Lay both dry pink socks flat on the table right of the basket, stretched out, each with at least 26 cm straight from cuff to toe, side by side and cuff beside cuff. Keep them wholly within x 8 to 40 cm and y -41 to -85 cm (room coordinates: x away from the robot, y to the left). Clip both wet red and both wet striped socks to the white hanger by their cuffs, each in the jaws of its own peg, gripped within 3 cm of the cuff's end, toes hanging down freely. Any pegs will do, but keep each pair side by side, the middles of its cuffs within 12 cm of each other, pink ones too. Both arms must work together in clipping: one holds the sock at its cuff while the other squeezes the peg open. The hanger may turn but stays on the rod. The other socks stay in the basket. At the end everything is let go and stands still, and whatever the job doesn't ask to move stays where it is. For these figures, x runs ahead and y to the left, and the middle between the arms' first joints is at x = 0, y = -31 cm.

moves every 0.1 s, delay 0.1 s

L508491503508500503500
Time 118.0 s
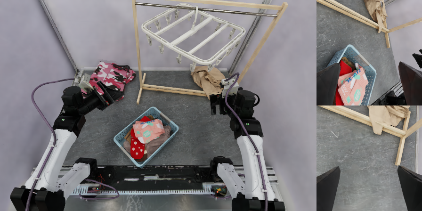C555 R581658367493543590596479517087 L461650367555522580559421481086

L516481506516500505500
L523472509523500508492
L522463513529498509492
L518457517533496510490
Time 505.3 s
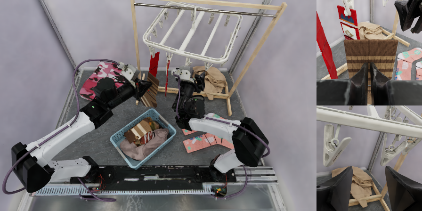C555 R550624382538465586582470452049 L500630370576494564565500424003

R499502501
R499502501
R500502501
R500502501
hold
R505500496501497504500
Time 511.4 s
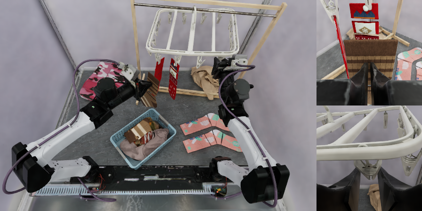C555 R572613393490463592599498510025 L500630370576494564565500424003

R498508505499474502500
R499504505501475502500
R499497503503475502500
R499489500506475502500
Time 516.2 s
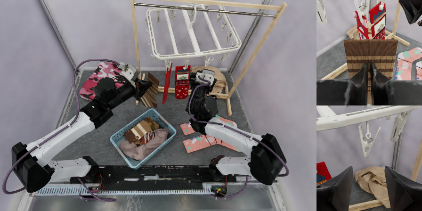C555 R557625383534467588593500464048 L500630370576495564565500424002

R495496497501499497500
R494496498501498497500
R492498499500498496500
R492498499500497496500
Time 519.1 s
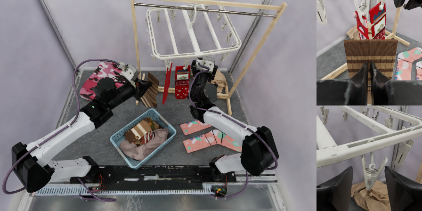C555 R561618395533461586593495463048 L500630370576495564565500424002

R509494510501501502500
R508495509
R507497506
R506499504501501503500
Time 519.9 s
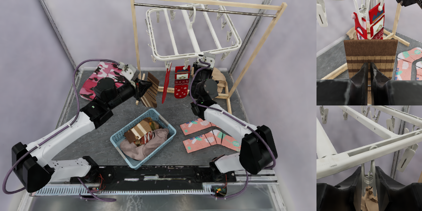C555 R562617398532461586593494463018 L500630370576495564565500424002

R506498500501502503482
R505498499501502502482
R504499499
R503499499
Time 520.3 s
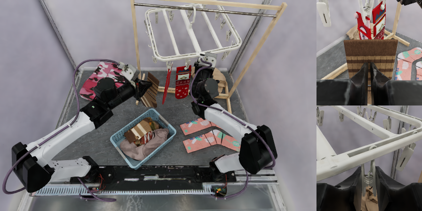C555 R563617399533461586593496463018 L500630370576495564565500424002

R502499499
R502499499
R502500499
R501500499
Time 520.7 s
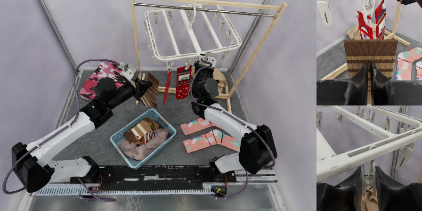C555 R563617399534461586593497462018 L500630370576495564565500424002

hold
hold
hold
hold
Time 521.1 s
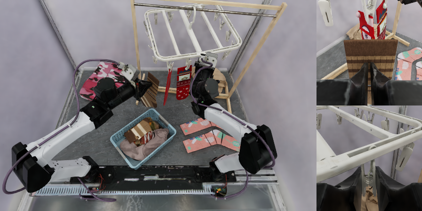C555 R563617398534461585592498462018 L500630370576495564565500424002

hold
R497501498500494500490
R494501497500487500490
R491502496500481500490
R487502495499477498490
R483506495499474498490
R479511498497473497490
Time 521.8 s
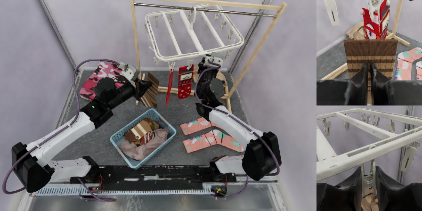C555 R564613396524458588597501474018 L500630370576495564565500424003

R476516499496472496490
R474516499496471496490
R472515497496470497490
R472514496496469497490
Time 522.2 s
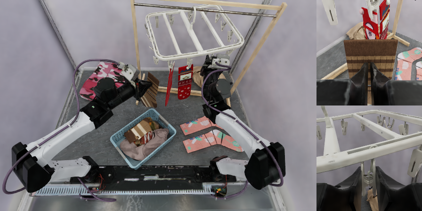C555 R562614396506459591600500493018 L500630370576495564565500424002

R472513494497469498490
R471513493497468498490
R469514492497468498490
R469513491497467498490
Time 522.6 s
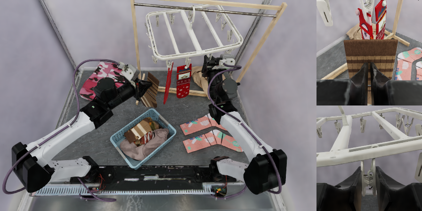C555 R559614396488459590599500513018 L500630370576495564565500424002

R471512489497469498490 L515502498
R472512488497471498490 L529504497501501499500
R474511488497474498490 L535504498502501498500
R476511488497475499490 L539502500504500497500
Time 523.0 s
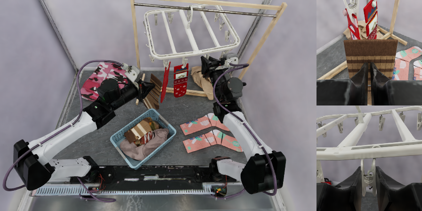C555 R556615396470460587595500533018 L507633367579497561561499421002

R475510488498474499490 L537496504505497495500
R477510489498476499490 L533491504506497494500
R477508489499476499490 L535490507507497493500
R478505487500475499490 L534490511507497493500
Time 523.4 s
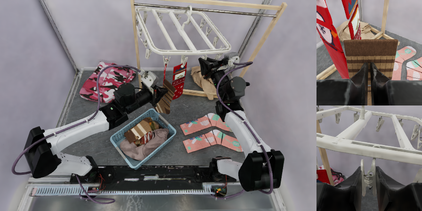C555 R555617396459462583589501545018 L520637366580496559559499420002

R477502485501476499490 L530488512507496493500
R476499482501478499490 L532490515507497493500
R475496480502481498490 L532491519507497493500
R475494479503483498490 L526489519507497493500
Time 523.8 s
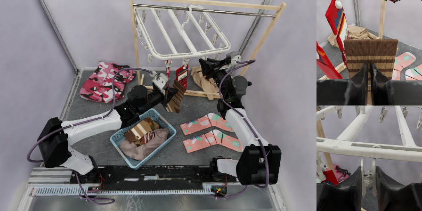C555 R555619397454463580586505552018 L531639370580492560560500420002

R477494480504484497490 L527492522507497493500
R478494481504485497490 L528494523506498493500
R480494482504487497490 L524490520506498492500
R482494483505488497490 L526493523506498493500
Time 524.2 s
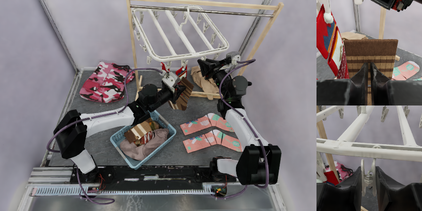C555 R553619396451463579583506555018 L541641376579487560561500421003

R483494484505489497490 L526496522506498493500
R485495486505491497490 L524492520506498493500
R487496488504492497490 L516493523505498494500
R490499491502495497490 L506493522504498496500
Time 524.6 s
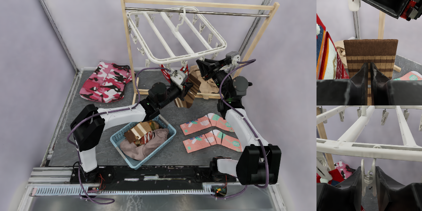C555 R551617394445461574580503560018 L549643382578484560561500421002

R493501494500497498490 L501488523504498495500
R497502498 L499488518504499496500
R501502500 L494491518503499497500
R504503503 L493493514502500498500
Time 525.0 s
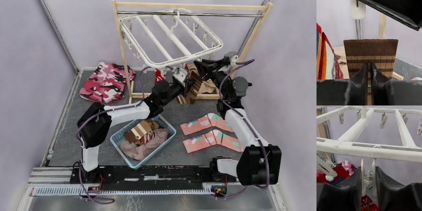C555 R548616391441461570577500564018 L550642387577481561562500422002

R505503504498503501490 L493493512502500498500
R504504505498503501490 L493494512
R504504505498503500490 L493495511
R504504505498503500490 L494496511
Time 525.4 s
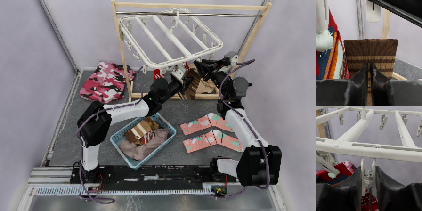C555 R548616391441461570576500565018 L548641390577480561562501422002

R504504505498503500490 L494496511
R504504505498502501490 L495496509
R504504505498502501490 L496496507
R504504505 L497496506
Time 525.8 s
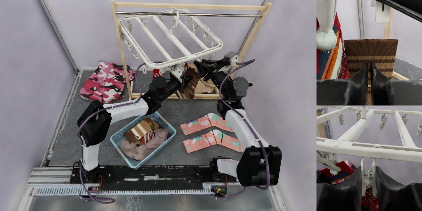C555 R548616391441461570576499564018 L547641392577480560562501421002

R504504505 L498496504
R503504505 L498496504
R503504504 L498496504
R503504504 L498496504
